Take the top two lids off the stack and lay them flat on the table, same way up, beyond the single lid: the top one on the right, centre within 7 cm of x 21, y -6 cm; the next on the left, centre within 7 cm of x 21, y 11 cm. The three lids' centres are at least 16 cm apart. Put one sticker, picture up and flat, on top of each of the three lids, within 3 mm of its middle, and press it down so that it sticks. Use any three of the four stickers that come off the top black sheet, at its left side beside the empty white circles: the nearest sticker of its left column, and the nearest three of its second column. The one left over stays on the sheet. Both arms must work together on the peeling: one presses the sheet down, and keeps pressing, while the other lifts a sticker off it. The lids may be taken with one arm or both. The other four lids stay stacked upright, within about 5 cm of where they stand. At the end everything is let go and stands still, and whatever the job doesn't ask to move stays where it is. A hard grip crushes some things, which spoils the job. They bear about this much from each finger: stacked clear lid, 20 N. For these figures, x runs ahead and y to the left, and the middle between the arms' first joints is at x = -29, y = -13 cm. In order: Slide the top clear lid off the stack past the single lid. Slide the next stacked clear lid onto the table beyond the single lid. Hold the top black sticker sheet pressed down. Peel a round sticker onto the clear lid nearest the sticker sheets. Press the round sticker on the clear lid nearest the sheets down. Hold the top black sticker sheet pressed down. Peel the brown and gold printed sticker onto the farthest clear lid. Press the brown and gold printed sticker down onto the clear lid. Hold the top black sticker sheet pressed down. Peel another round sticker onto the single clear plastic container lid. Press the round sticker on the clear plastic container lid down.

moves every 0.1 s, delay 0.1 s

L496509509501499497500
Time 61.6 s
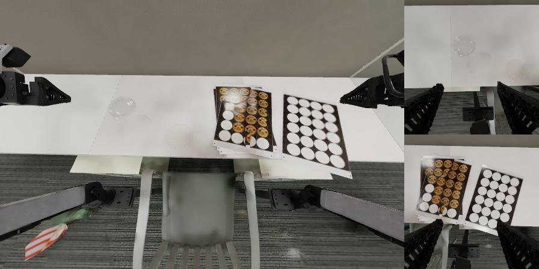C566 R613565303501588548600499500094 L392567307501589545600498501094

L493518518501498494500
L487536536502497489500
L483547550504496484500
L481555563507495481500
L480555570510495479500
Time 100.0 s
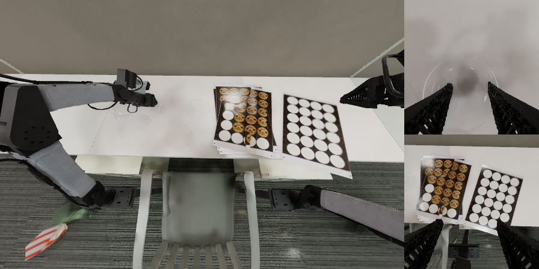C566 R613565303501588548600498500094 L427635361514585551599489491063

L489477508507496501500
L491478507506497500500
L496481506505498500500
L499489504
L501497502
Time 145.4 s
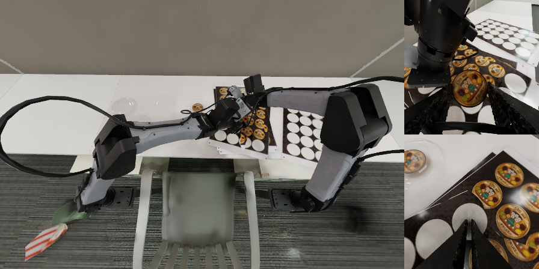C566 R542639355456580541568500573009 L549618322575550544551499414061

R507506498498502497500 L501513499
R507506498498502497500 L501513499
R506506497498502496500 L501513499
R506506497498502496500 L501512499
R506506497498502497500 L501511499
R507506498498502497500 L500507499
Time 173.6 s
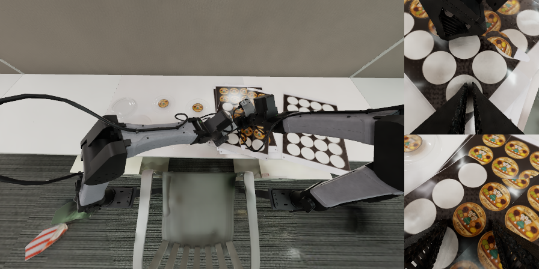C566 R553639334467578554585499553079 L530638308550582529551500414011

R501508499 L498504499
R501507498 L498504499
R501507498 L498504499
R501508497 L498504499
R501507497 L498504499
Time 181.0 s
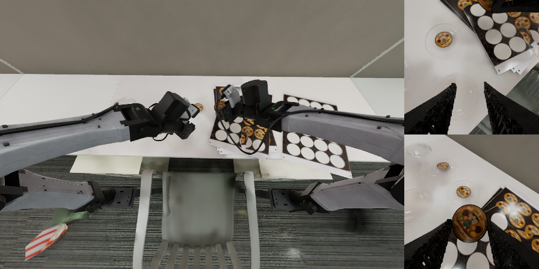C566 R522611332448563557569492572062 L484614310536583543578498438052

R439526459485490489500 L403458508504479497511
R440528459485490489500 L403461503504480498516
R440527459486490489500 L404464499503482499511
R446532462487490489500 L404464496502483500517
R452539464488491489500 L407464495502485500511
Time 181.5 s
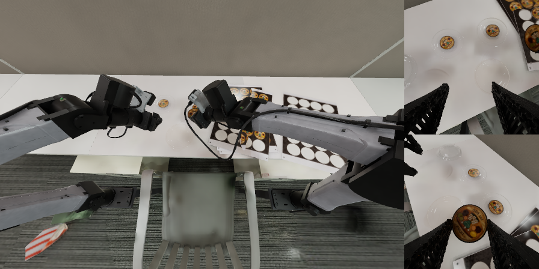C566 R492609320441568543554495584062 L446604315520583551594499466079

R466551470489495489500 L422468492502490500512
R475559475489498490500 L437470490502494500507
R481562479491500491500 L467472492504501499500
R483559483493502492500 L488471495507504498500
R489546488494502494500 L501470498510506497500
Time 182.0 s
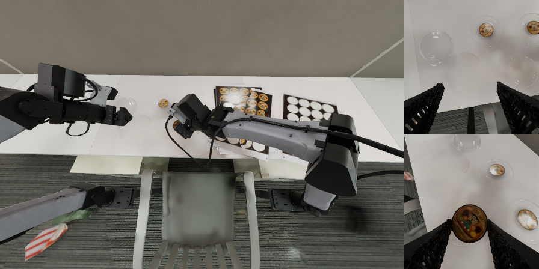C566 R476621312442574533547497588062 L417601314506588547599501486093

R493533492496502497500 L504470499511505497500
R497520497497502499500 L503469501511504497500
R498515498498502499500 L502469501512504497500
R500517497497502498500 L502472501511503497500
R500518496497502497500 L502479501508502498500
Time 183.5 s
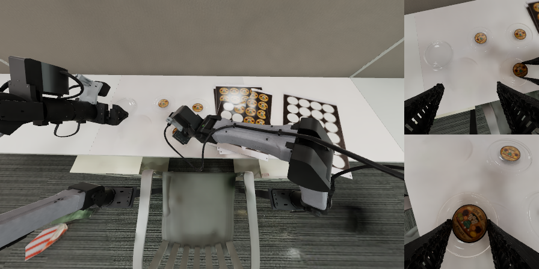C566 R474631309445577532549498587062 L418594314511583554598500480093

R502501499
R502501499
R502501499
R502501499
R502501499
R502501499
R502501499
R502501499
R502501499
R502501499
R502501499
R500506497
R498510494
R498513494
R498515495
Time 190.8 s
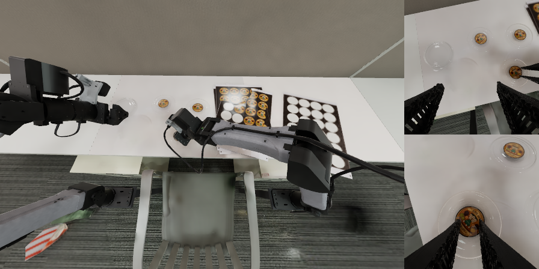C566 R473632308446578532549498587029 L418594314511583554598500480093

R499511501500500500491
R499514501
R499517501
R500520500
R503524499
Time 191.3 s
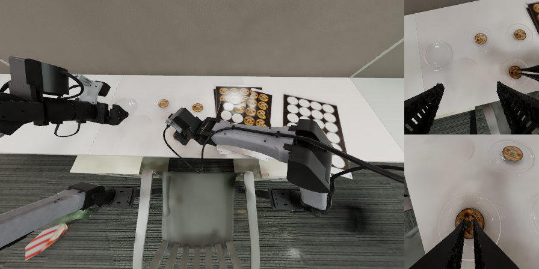C566 R473632308445577532549498587016 L418594314511583554598500480093

R505528498
R507531496498500497500
R510533495498500496500
R509531495497500496500
R508527496498500496500
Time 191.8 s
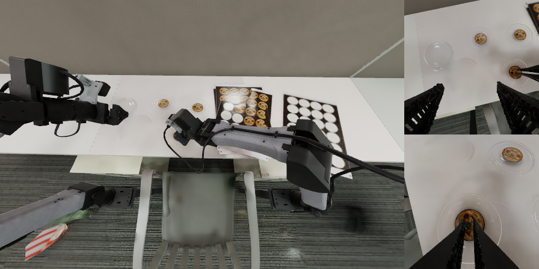C566 R472633308443576533549498587016 L418594314511583554598500480093

R506524497498500497500
R506524496498500497500
R507525496498500496500
R507525496497500496500
R506523496498500496500
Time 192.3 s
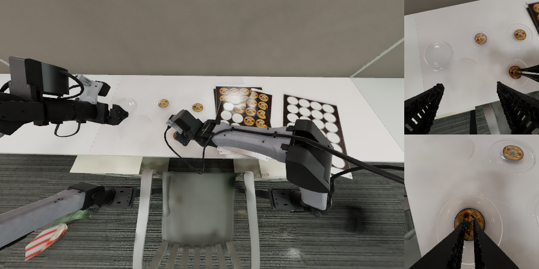C566 R473634308444576533549498587016 L418594314511583554598500480093

R505518497498500497500
R503510498
R503506499
R503507498
R503507498
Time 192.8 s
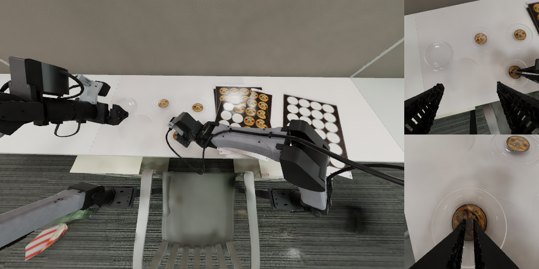C566 R473637308445577532549498587016 L418594314511583554598500480093

R503507498
R503506498
R503506498
R503506499
R503506498
R503506498
R503505498
R503505499
R503505499
R503505498
R493485504502500505500
R483466510506500511500
R480450512507500513500
R477436513508500515500
R493417518508503514506
R509399522507506513506
R533397526506511511513
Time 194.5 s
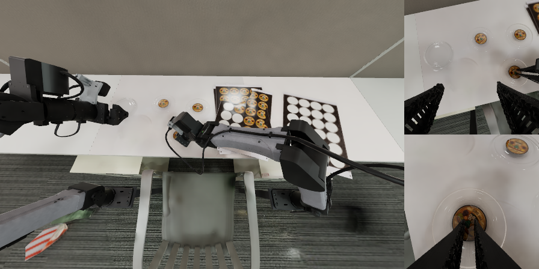C566 R473637308444576533549498587018 L418594314511583554598500480093

R554396535506516512510
R570411538506519510515
R575429537504520507510
R575441534504519505515
R573442531504518505510
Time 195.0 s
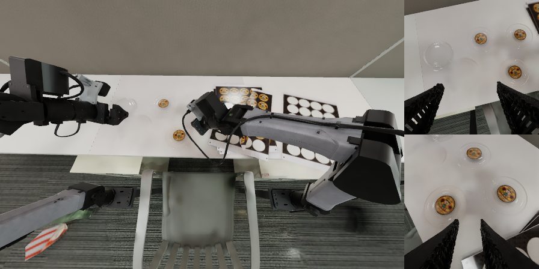C566 R497620318451577541565500576042 L418594314511583554598500480093

R574438531505518505515
R574434531506518505510
R575433531506518505515
R577435529506518503510
R578436526505517502515
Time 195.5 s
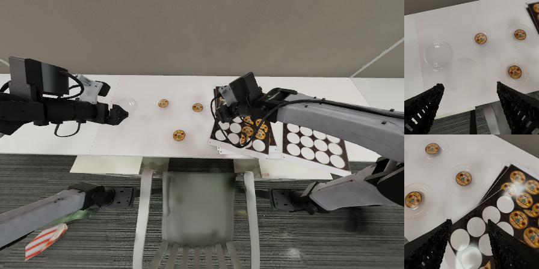C566 R525614327464580547580501560063 L418594314511583554598500480093

R578437524505517501511
R576434524506516501515
R573428525507514502510
R561427523509511502511
R551430518510508502506
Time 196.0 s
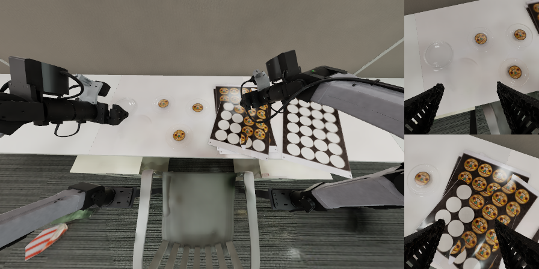C566 R560606339483586548594500534088 L418594314511583554598500480093

R528439508511502502500
R511448503511499502500
R501451501511497502500
R498450503513496503500
R497449504514497503500
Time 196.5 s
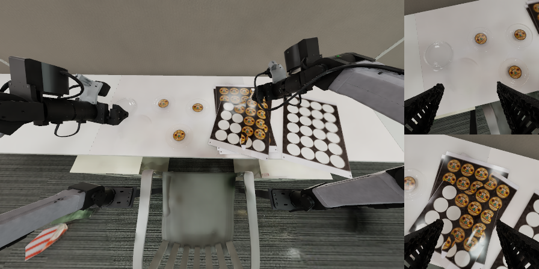C566 R571602341488587547596499527092 L418594314511583554598500480093

R497449505514497504500
R497451505513497504500
R498461503511498503500
R500478501506499502500
R501495500
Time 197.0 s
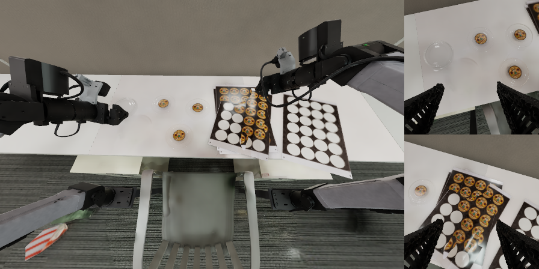C566 R570591342484582556596498529092 L418594314511583554598500480093

R500503501
R501504502
R501504502
R501504502
R501504502
R500504501
R500504501
R500504501
R500503501
R500504501
R500503501
R500503501
R500503501
R500503501
hold
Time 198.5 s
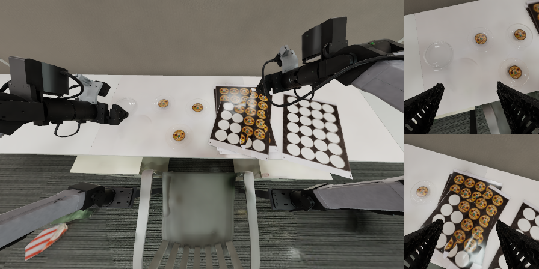C566 R570589342484581557595498530092 L418594314511583554598500480093

hold
hold
hold
hold
hold
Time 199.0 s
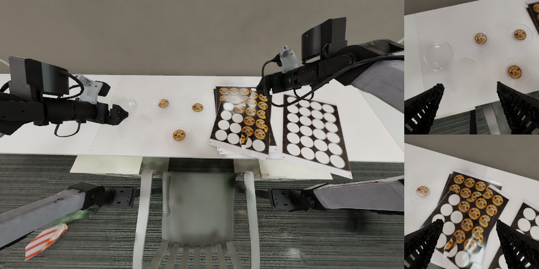C566 R570590342484581557595498530092 L418594314511583554598500480093

hold
hold
hold
hold
hold
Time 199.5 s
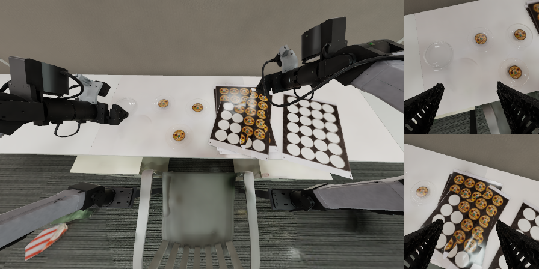C566 R570589342484581557595498530092 L418594314511583554598500480093

hold
hold
hold
hold
hold
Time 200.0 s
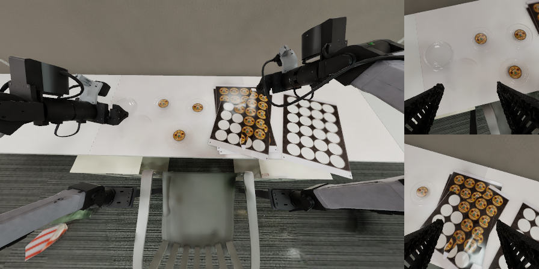C566 R570589342484581557595498530092 L418594314511583554598500480093

done
